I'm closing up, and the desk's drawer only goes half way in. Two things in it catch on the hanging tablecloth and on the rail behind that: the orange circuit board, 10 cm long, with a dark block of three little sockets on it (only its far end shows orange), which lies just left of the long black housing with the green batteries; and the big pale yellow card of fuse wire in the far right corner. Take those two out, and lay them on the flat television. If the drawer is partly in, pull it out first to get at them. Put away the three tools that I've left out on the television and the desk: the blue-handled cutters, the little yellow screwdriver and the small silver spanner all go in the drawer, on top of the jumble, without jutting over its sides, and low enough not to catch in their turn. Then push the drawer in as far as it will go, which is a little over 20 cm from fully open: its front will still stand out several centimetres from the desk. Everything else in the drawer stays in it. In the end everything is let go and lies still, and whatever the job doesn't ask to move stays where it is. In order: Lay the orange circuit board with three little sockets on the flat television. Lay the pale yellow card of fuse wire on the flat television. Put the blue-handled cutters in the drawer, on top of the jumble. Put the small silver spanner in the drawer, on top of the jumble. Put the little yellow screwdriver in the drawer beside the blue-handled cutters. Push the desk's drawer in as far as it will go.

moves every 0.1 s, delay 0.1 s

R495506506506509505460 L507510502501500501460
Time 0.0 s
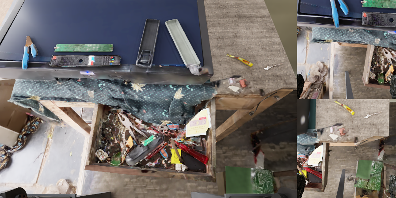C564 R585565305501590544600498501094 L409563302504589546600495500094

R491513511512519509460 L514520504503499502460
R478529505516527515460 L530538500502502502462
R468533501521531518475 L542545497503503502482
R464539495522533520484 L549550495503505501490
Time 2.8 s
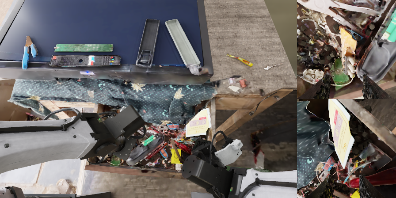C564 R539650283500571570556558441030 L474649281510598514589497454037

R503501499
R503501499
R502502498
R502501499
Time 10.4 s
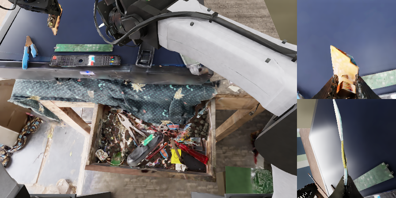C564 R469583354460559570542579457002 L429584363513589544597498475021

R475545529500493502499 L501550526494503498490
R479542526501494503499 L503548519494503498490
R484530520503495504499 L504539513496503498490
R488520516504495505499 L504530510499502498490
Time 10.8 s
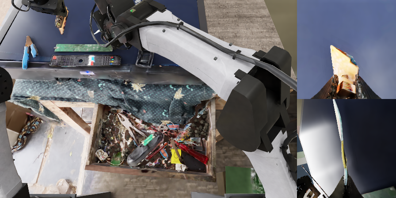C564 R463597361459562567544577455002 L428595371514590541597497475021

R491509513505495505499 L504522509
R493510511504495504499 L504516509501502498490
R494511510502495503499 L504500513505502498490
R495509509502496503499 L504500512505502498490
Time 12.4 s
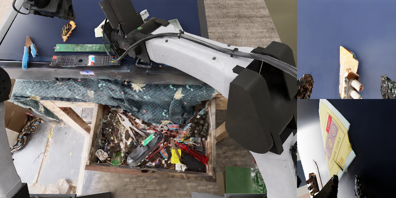C564 R466604359455561565545579458021 L426595370515590540597494476075

R558432475496506498500 L448483410479470503500
R579449480492508495500 L444495413477467504500
R596476485486511491500 L455504430479472505500
R603497487482512487500 L467507443481478505500
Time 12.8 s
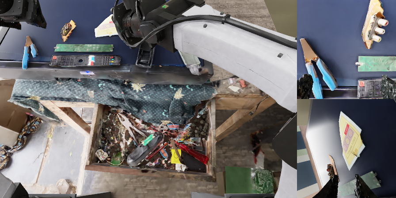C564 R481586354458561567543578455021 L412588348508595530600492501075

R600504482481511486500 L482503462487486504500
R595501476481509486500 L491500472491491504500
R594496472481508487500 L495497478493494504500
R595492473482508488500 L495496480494495504500
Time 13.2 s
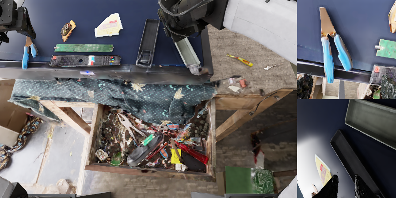C564 R511589356475576561544564437021 L407590341504597523599493513075

R595491472482508488500 L495496481494496504500
R593490472482508488500 L496496481494496504500
R590486472482508488500 L497496483495497503500
R589483472483507489500 L498498487496498502500
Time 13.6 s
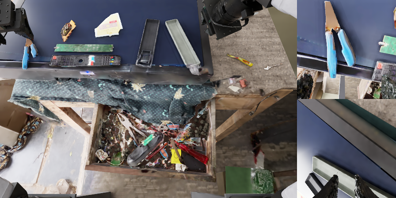C564 R542591355491587549542548423021 L406589339502598521599495516075

R588488472482507488500 L500501492497500501500
R588498471479507488500 L501503497
R586505471477507488500 L501503500
R586508470475508487500 L501501501
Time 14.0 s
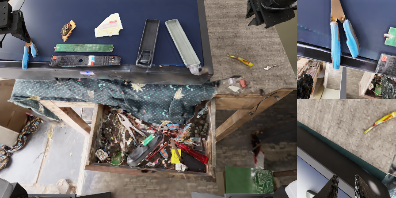C564 R571586355503591541537537415021 L406588336500598518598497518075

R582515470475507488500 L501501502
R576522470475506489500 L501501502
R558536470476504492500 L500501502
R542546474477502494500 L500501502
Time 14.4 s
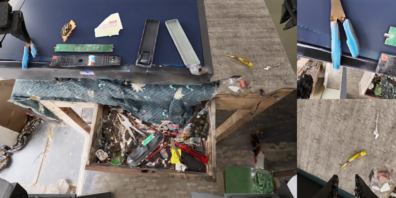C564 R598593356514596526531521407021 L406588336500598518598497518075

R527551478480500496500 L500501502
R519556481481499498500 L501501502
R515547485485500499500 L501501502
R514534490489500498500 L501501502
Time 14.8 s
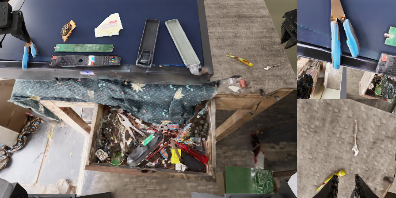C564 R606610352514599509531505405021 L406588336500598518598497518075

R510515490493501497500 L500501502
R506503489495501497500
R504499487495501497500
R504498486494501497500
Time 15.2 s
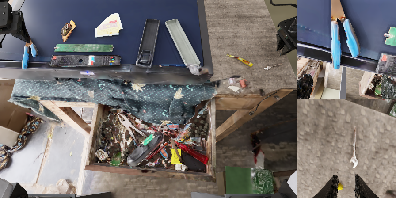C564 R608617354514599507531503405021 L406588336500598518598497518075

R503497485494501497500
R503497485494501497500
R503497487495501498500
R501497487495501499500
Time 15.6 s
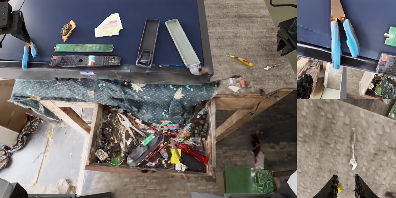C564 R609618353515599507532501405021 L406588336500598518598497517075

R500497489496501500500
R499496491497501500500
R499496494
R500496497
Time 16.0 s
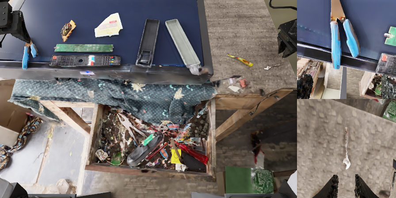C564 R609618351516599503531497405021 L406588336500598517598497517075

R499496499
R500496500
R500496501
R500496501
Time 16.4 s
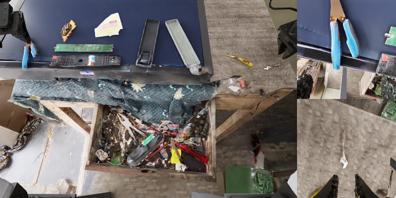C564 R609618350516599501531496405021 L406589336500599517598497517075

R500495502
R500495502
R500495502
R500496502
R500497502
hold
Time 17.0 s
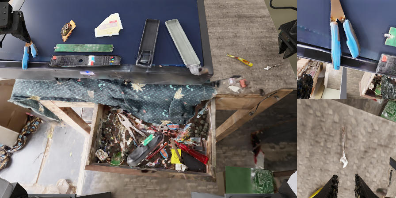C564 R609617350516599502531497405021 L405588336500598517598497517075

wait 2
R502511503 L499511503
R504522506500498500500 L498522506
R507535508 L497536509
R509544512501496500500 L496545512
R508544512501496500500 L495538513
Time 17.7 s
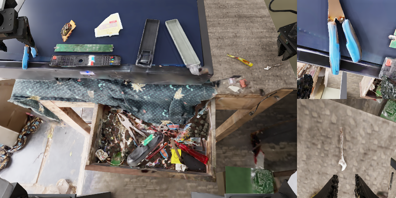C564 R610620350516599501530496405021 L406595337500599515599497517075

R506542512501496500500 L495531513
R504541511500496500500 L495524511503499500500
R503541509499496501500 L495522508
R503542507498496501500 L495521506
